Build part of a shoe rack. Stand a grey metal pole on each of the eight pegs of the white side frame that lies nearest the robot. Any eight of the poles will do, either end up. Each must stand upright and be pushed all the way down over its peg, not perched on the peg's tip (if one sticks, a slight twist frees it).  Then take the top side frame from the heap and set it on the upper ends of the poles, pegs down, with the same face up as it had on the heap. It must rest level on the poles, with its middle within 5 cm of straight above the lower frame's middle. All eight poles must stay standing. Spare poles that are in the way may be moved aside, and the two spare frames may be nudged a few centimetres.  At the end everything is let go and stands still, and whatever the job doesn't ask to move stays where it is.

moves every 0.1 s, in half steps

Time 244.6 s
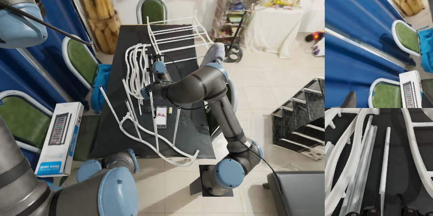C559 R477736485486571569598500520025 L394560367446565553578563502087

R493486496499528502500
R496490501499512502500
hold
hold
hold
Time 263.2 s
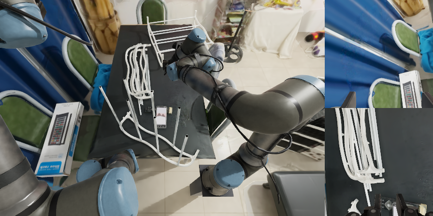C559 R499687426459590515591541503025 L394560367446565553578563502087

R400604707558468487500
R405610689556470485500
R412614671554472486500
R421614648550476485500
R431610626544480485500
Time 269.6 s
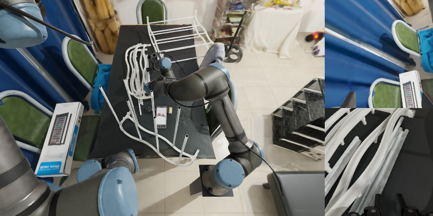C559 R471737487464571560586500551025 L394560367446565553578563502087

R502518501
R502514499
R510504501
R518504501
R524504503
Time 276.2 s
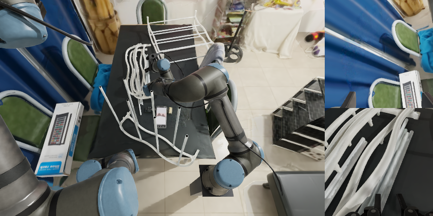C559 R468736485463570561586500551025 L394560367446565553578563502087

R500514500
R501512498
R501514498
R501512498
R501514498
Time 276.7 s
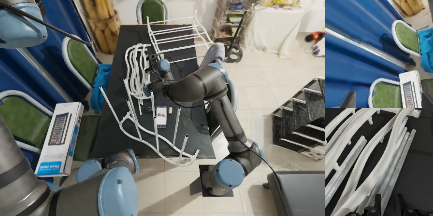C559 R468737485463570561586500551025 L394560367446565553578563502087

R501512498
R501514498
R501514498
R501514498
R500514500
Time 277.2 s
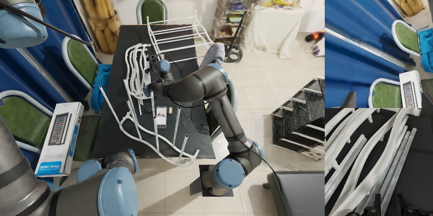C559 R468738485463570561586500551025 L394560367446565553578563502087

R501512498
R502512499
R500500500500500500500
hold
R500498500
hold
R502504499
R503510497497500497500
R503510497
R503510497
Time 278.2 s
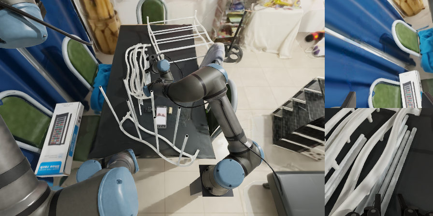C559 R468738485463570561586500551025 L394560367446565553578563502087

R515508498
R525510499
R533510501
R531510502
R529510502
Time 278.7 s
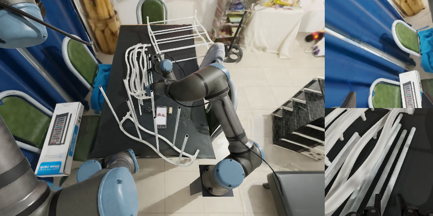C559 R473739485463570561586500551025 L394560367446565553578563502087

R527510501
R523510498
R521510500
R519510499
R516510500
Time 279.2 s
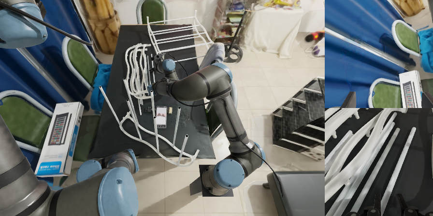C559 R477739486463570561586500551025 L394560367446565553578563502087

R511500497
R507492498
R503488497498518499500
R499488498500534500500
R495490495500544500500
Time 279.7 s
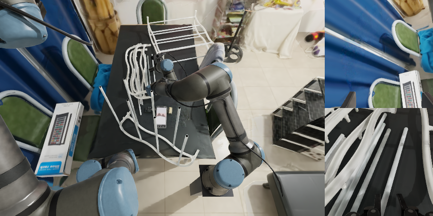C559 R478737486469571564590500543025 L394560367446565553578563502087

R495492495500544500500
R495492496500544500500
R495492496500544500500
R496492499500526500500
R499496498500512500500
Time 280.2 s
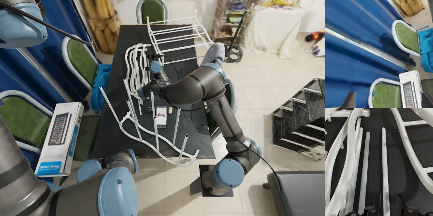C559 R477735485492571570599500512025 L394560367446565553578563502087

hold
hold
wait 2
R498512499
R498520499
R499532502
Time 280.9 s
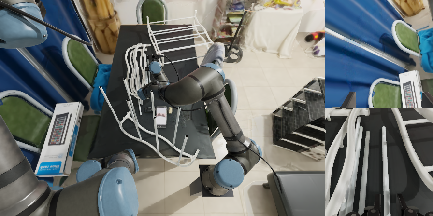C559 R477736485492571570599500511025 L394560367446565553578563502087

R500536500
R500532500
R500524500
R500516500
R500510500
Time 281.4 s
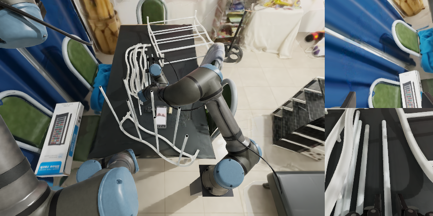C559 R477741485492571570599500511025 L394560367446565553578563502087

R501508498500500500476
R501508498500500500476
R501508498498500499478
R501508498498500499491
R501508498498498499492
